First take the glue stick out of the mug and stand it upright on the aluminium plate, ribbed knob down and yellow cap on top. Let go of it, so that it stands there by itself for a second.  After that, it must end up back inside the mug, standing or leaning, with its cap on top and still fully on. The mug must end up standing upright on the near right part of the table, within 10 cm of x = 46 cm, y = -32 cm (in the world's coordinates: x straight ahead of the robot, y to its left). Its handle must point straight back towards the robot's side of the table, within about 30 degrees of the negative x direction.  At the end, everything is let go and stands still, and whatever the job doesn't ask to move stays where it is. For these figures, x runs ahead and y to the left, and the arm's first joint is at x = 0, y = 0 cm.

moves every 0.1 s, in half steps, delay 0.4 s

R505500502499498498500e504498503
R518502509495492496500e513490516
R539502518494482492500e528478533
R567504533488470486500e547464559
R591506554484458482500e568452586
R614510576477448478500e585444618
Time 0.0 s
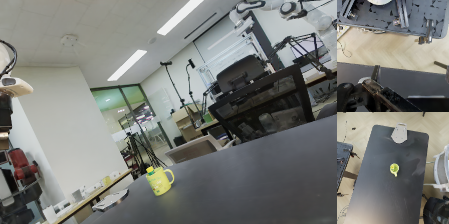C496 R394470361484597482415496553089e351399267

R631518599470438477500e600444647
R642528620466430477500e609450673
R650540643461424478500e612466696
R652554664457418478500e608486714
R649568681454412477500e600508725
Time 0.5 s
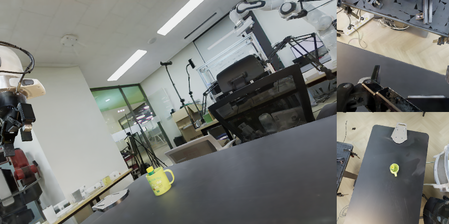C496 R410472367503596471405512529089e360393279

R639582696449410477500e590534731
R624596706448408478500e578558730
R607608713446408479500e561580723
R588616711446410479500e545600711
R569622705446414479500e532614694
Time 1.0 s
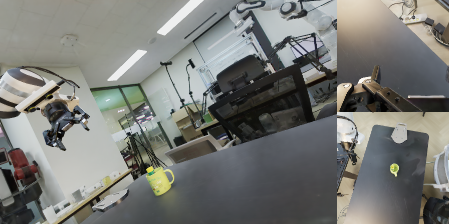C496 R436483393538583459408529472089e376391311

R551624692449420480500e518620671
R536620676451426480500e508622649
R525610654457436482500e502616623
R516592629462446484500e497604597
R512570604471456488500e495584573
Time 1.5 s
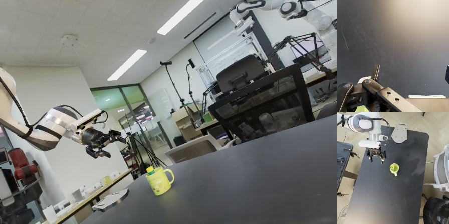C496 R449503424569564465441521422089e384402343

R511542578481470490500e494560548
R512514553490482494500e496534527
R511494535495490496500
R511486526499494498500
R510484519
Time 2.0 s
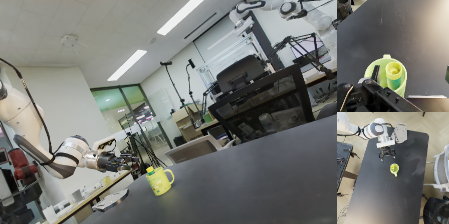C496 R450526448585549480477501403089e385420364

R509486518
R507490514
R507492512
R505496509
R503498505
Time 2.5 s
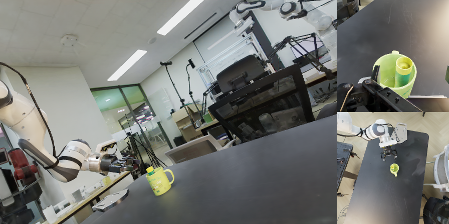C496 R451527450586548482479500402089e385424366

hold
hold
hold
hold
R513520495500500500469
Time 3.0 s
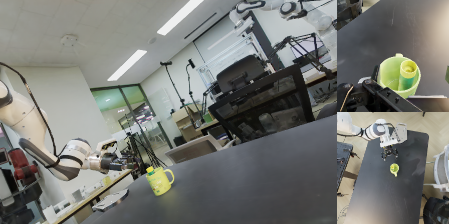C496 R452525452587547483481500402089e385424366

R525534491500500500469
R531542490500500500472
R533542490500502500482
R527536491503502501492
R522530495
R518522495
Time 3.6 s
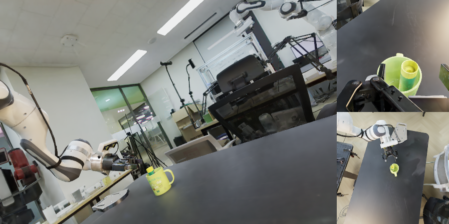C496 R454528452587547483482499402071e385425367

R516520496504502500500
R515518494504502500500
R513518495505504502500
R515518494505504502500
R512514496505504502500
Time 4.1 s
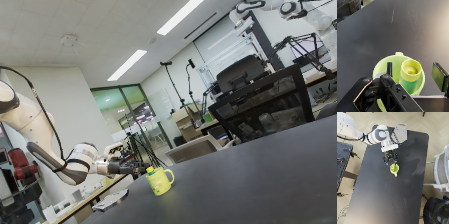C496 R458534450587546483482497402058e387428368

R510510497507504501500
R505508497507502501500
R504506498504502500500
R503504496
R503504496
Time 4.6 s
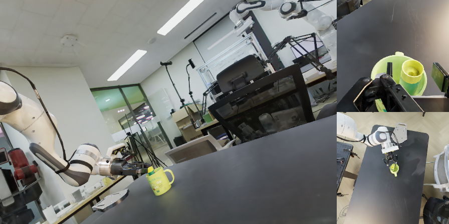C496 R460536450587546483482497402058e387429369

R501504497
hold
hold
hold
hold
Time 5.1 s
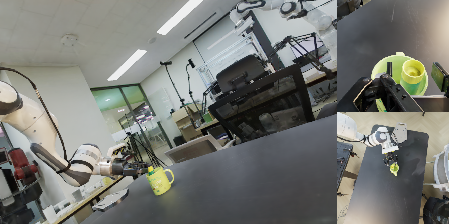C496 R461537450587546483482499402058e388430369

hold
hold
hold
hold
R501498497500500500460
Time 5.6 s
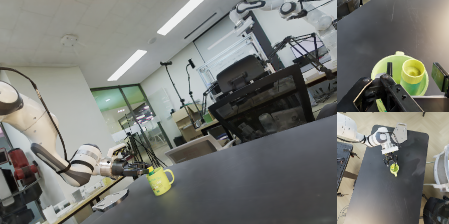C496 R461537450587547483481499402058e388430369

R501498497500500500460
R501498497500500500460
R499498498500500500460
R499498498500500500465
R499498498500500500471
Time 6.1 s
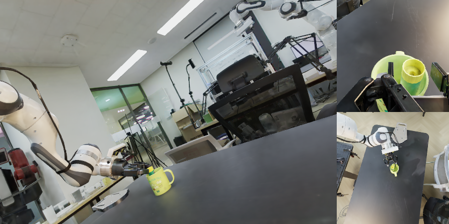C496 R461537450587547483481499402050e388430369

R499498498500500500471
R499498498500500500471
hold
hold
hold
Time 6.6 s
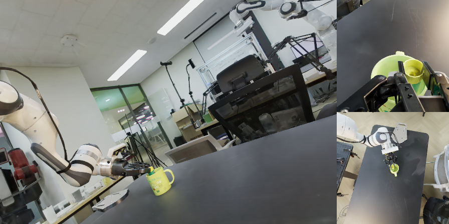C496 R461537450587547483481500402030e388428368

hold
R499466498
R499436498501500502490
R499396498
R498366492498500505490
R493352486497502508490
R487352480496502514490
R463396481496502527490
R442442485496500540490
R427492491499498550490
R421524501501496554490
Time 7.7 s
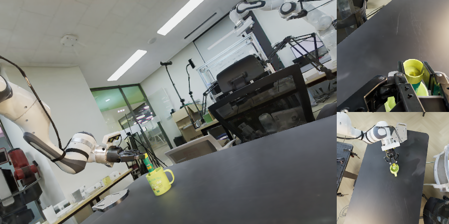C496 R461515453586548486482503402030e388420362

R421542505502494555490
R423546509503494557490
R424548510505494556490
R425546512506494558490
R423546513506494558490
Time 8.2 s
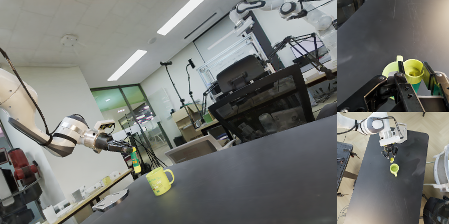C496 R451509453573567487482500402030e388412355

R424548515507494557490
R423554518506492555490
R422560519507492557490
R423568522507492557490
R424574524509494556490
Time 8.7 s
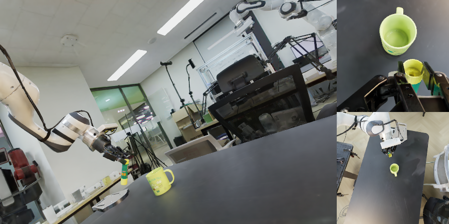C496 R435519455542590491484497401030e393411353

R449558522508496541490
R449560522508496541490
R443564525508494545490
R451552523506494537490
R450560526507496539490
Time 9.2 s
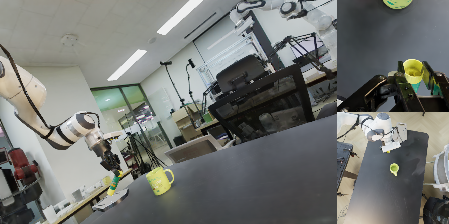C496 R423528457515599495487497401030e398413352

R446566531509496543490
R453556531509496538490
R454564533511496542490
R455570535512496544490
R459564533510496540490
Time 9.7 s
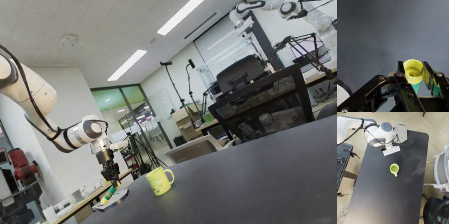C496 R414538457493600497489496401030e405418354

R471568531510498536490
R480564531510498531490
R486558530509498529490
R488550529509498525490
R489542526508500523490
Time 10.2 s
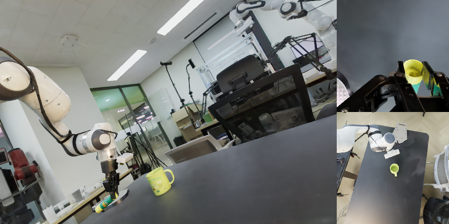C496 R405550459470595499492497400030e413427357

R490536523506500520490
R491530521507500517490
R492522520505498513490
R493520517506498511490
R495520516506498511490
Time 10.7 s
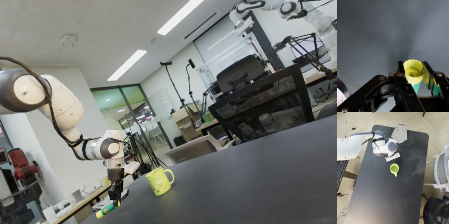C496 R404558460460592501493498400030e418435358

R494524514505498509490
R496522514505500509490
R496518514505500509490
R496514514504500507490
R497512515504500507490
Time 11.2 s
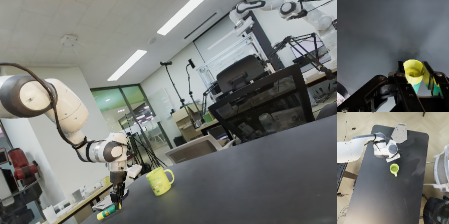C496 R403561461457590502493498400030e420439359

R496510514504498507490
R496510514504498507490
R497510511503498505490
R497508508
R497504504
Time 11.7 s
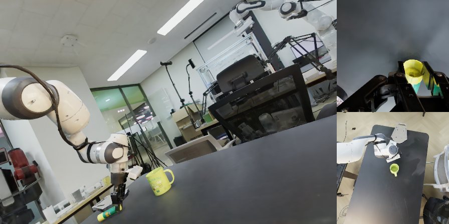C496 R403562461456590502493499400029e421440360

hold
hold
R498500496
R502500495
R503500494
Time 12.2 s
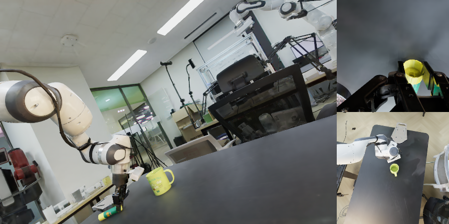C496 R403564463453588504493500400029e421442360

R504500495
R504500495
R505500497
R503500496
hold
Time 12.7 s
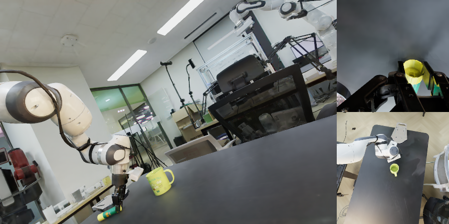C496 R402564463453588503494500400029e421442361

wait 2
R492486497499500489529
R481472499499500476529
R469472501498502462529
R461474498499502451521
R457482495498502445512
R460490492499500442500
